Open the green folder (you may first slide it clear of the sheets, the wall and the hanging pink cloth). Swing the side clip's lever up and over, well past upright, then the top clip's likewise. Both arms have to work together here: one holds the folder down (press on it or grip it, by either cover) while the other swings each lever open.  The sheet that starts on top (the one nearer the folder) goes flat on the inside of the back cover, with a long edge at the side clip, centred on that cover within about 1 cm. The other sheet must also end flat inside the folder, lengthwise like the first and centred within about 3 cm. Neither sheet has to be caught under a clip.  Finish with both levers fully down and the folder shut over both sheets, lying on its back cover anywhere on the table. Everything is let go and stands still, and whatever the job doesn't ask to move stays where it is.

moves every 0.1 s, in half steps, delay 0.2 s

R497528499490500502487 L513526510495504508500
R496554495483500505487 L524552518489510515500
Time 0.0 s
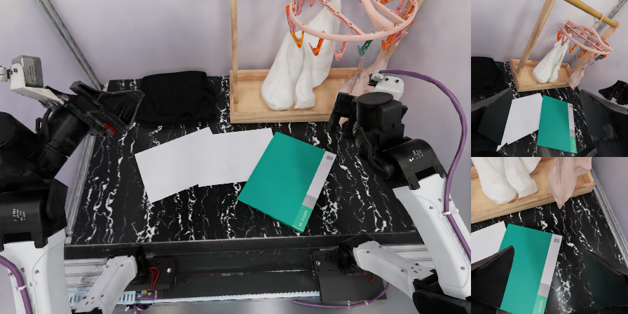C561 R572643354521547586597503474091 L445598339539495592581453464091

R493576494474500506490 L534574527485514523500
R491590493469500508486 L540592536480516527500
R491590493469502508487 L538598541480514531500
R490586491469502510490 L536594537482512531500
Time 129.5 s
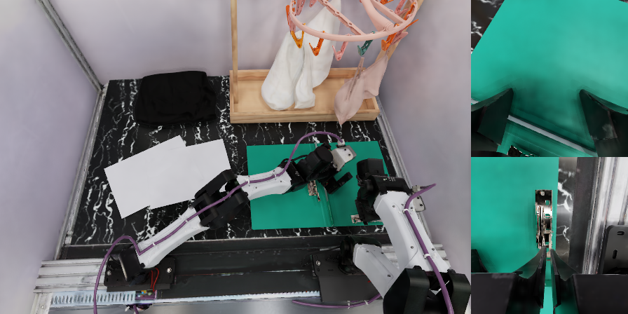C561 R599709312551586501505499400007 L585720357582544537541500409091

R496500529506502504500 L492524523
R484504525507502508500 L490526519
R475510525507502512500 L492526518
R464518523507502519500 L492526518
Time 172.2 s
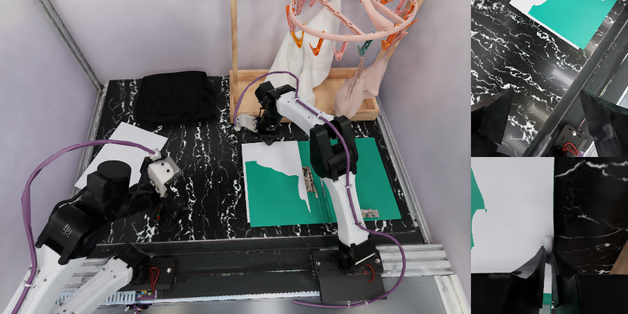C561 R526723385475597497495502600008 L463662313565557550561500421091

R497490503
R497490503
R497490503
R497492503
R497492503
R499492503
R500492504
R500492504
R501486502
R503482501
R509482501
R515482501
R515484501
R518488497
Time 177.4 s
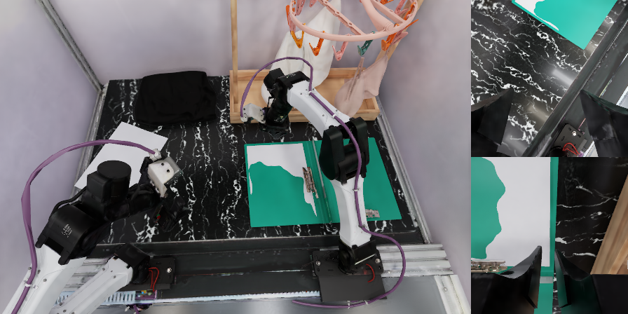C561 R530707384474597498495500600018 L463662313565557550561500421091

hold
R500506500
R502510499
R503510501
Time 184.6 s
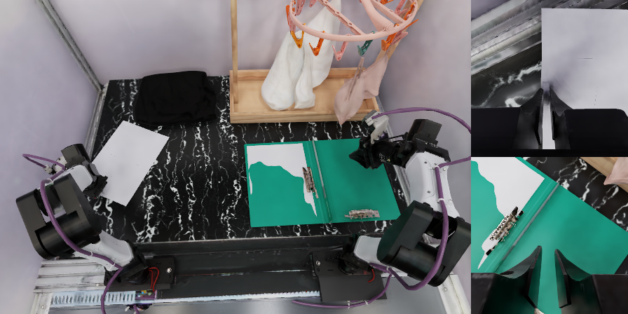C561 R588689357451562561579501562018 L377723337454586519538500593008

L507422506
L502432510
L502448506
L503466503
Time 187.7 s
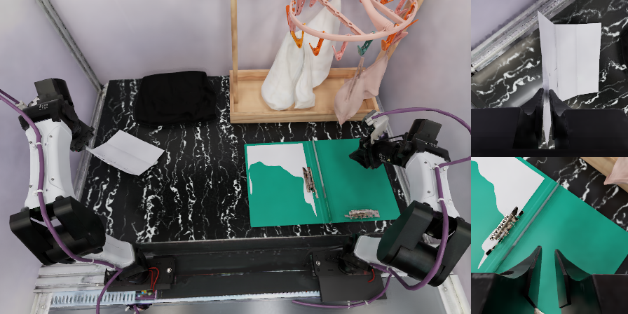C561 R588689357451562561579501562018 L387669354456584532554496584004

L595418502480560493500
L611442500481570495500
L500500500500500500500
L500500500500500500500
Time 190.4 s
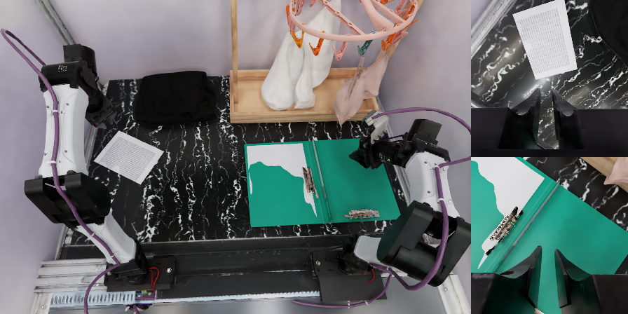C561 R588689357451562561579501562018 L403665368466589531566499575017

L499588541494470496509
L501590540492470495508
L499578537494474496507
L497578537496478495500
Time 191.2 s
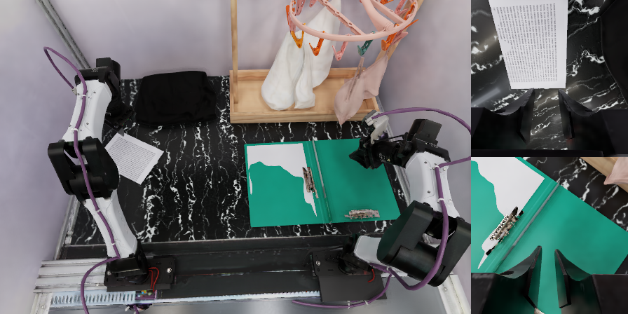C561 R588689357451562561579501562018 L404691380468594515549503587033

L502552533502496493500
L501536525502496495500
L500532522502496495500
L498526518502496495500
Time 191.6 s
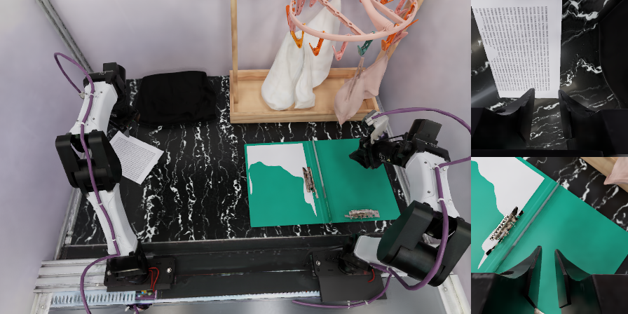C561 R588689357451562561579501562018 L405700384470594513547503588033

L498524518
L498526516
L496524512500498496500
L498520511
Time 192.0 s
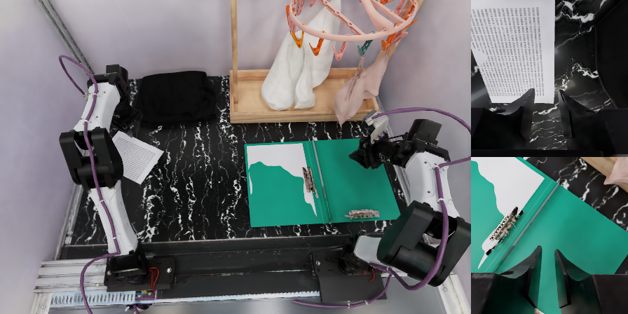C561 R588689357451562561579501562018 L405704387471595513547502588033

L497518510
L495518510500496496500
L495516508
L495512504
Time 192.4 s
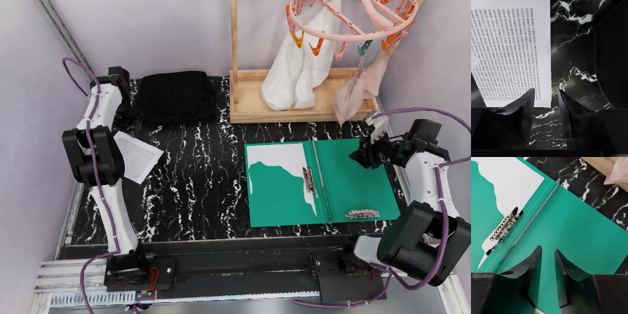C561 R588689357451562561579501562018 L406707388473595513547502588033

L494508500
L493502498
L493502498
L493502498
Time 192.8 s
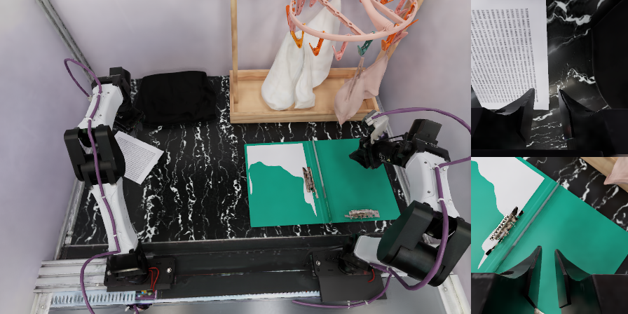C561 R588689357451562561579501562018 L406709389474596513547501588033

L493502498
L493502498
L495502498
L495502498
L497502497
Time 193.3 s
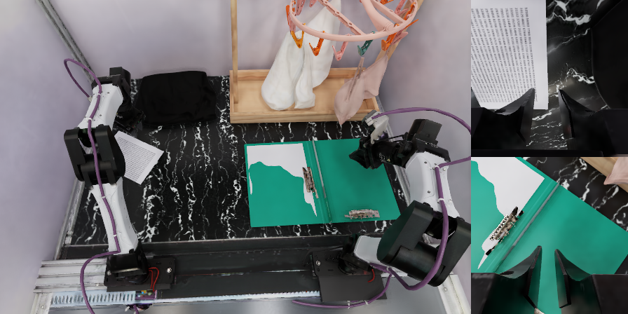C561 R588689357451562561579501562018 L406709389474596513546501589033

L497502499
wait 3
L495528498497500497500
L490548497
L486564497495500493500
L491560493493500494500
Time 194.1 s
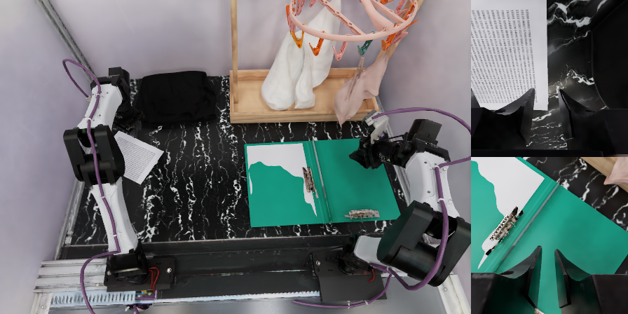C561 R588689357451562561579501562018 L405709390474596513546500589033

L496550495494502496500
L501540497497504497500
L505536496497504497500
L504532494497504497500
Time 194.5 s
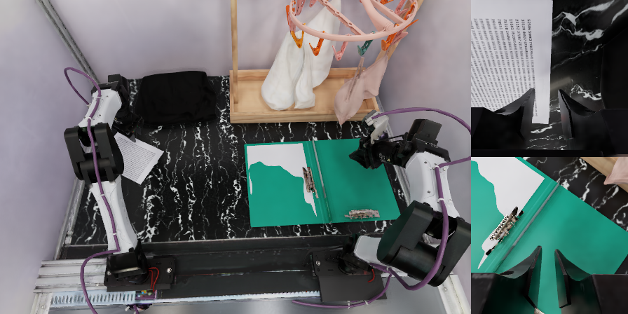C561 R588689357451562561579501562018 L403717389476597511544501590033

L505530492497504497500
L505530490495504498500
L503526490
L502524493
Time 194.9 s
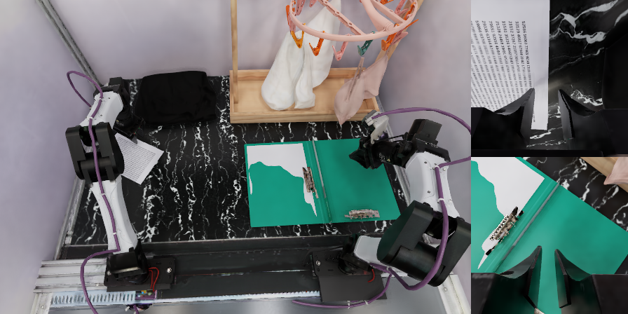C561 R588689357451562561579501562018 L403721390477597511544500590033

L501526491
L503526490
L502522489
L502518489
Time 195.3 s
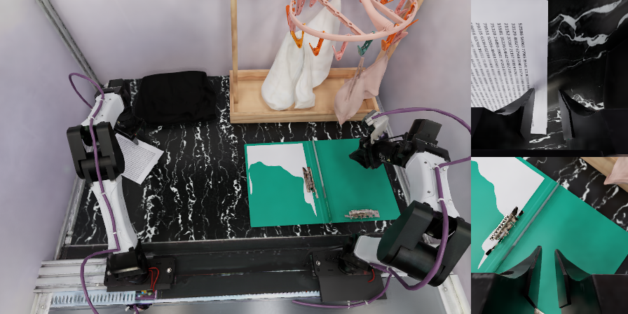C561 R588689357451562561579501562018 L403723390478597511544500590033

L502518489
L502518489
L502518489
L502516489
L502516489
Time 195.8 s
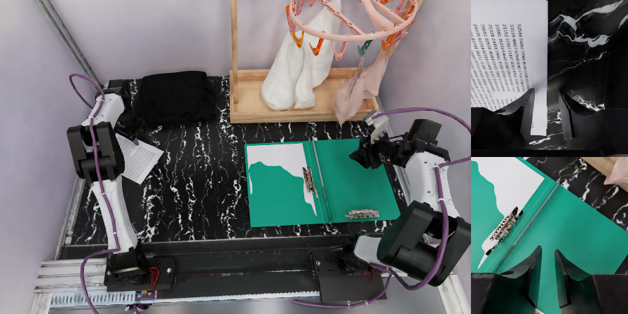C561 R588689357451562561579501562018 L403723390478597511544500590033

L502516489
L502516489
L502514489
L502514489
L502514489
L502516489
L502514489
L502516489496502500467
L502514489496502500467
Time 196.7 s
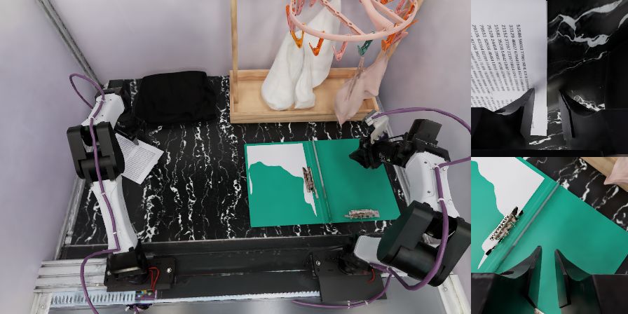C561 R588689357451562561579501562018 L403723390478597511545500589033

L503516492497500499478
L505516490496500500493
L505514490496500500493
L505514490496500500493
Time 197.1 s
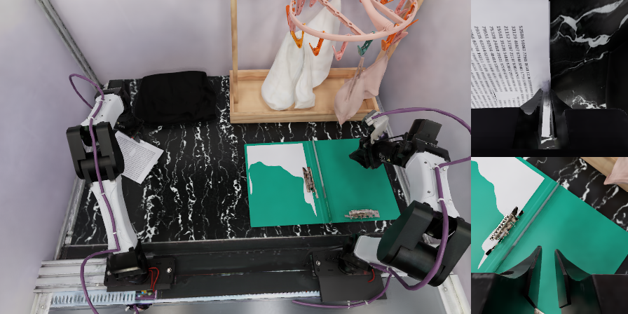C561 R588689357451562561579501562018 L403723390478597511545500589008

L505516490
L505514490
L505514490
L505516490
L505514490
L505514490
L505516490
L505516490
L505514490
L505514490
L505516490
L505514490
L505516490
L503504492
L502494493
L500480496
L500464496
L500454494
L497444493
L496440491
L496436489
L496442491
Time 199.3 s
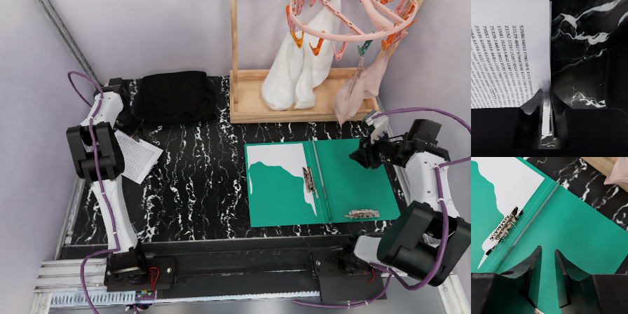C561 R588689357451562561579501562018 L403721390478597509545502589008

L499446496
L500448500
L499450503506500500493
L500450504507500502493
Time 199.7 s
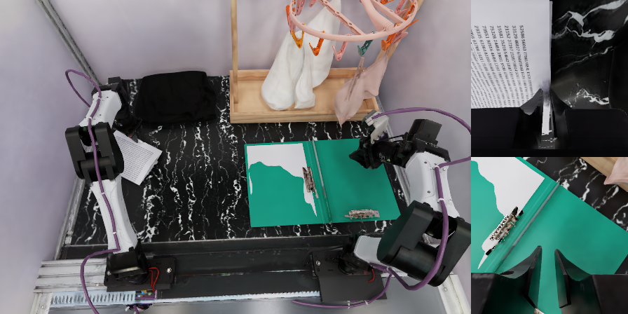C561 R588689357451562561579501562018 L403720388478597507545504589008

L500452504507500502493
L498452505507500502493
L498458505507500502493
L500466504507500502493
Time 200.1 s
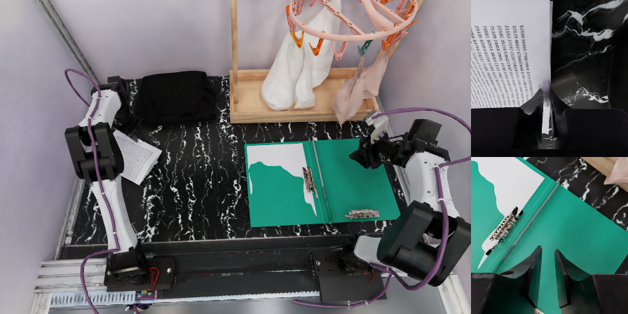C561 R588689357451562561579501562018 L403719388479597507545504589008

L499482503
hold
L499510498
L501514497
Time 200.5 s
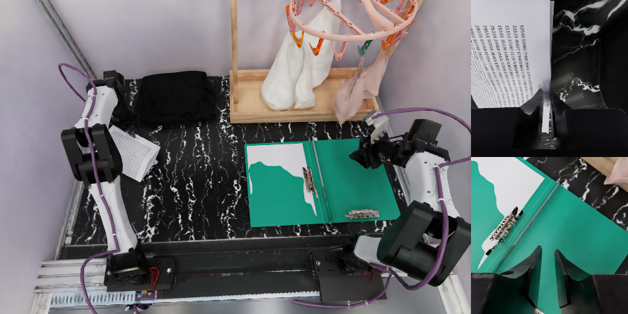C561 R588689357451562561579501562018 L403712389478597511545500589008

L501514497
L501514497
L501514497
L501512497
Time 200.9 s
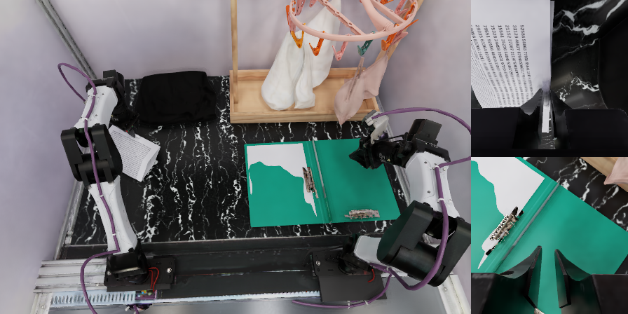C561 R588689357451562561579501562018 L403712389478597511545500589008

L501512497
L501512497
L499512498
L499512498
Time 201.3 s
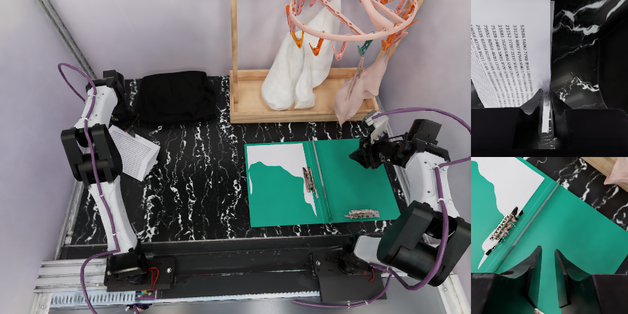C561 R588689357451562561579501562018 L403712389478597511545500589008

L500508500
L501508502
L501506502
L499506503
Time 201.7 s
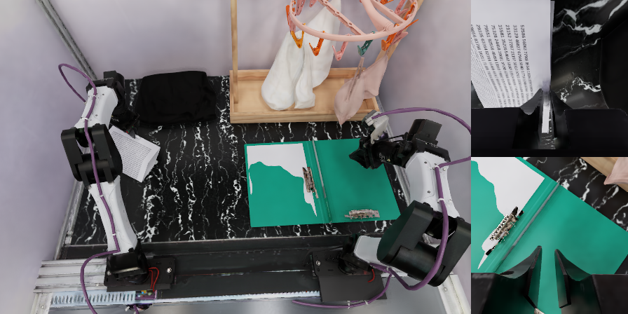C561 R588689357451562561579501562018 L403713388478597510545501589008

L499506503
L501504502
L501502502
hold
hold
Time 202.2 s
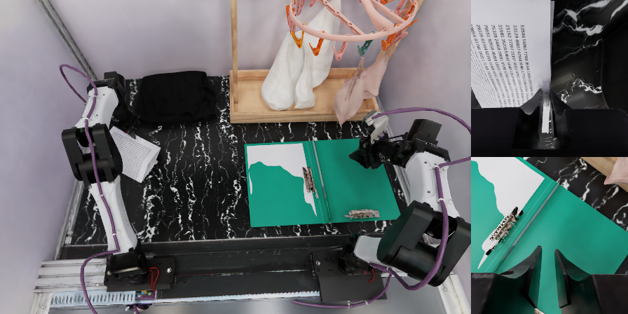C561 R588689357451562561579501562018 L403714388478597510545501589008

hold
L522498496500508500493
L545498489500518500493
L566498481500526500493
L585488476502534499493
L597466479509542501493
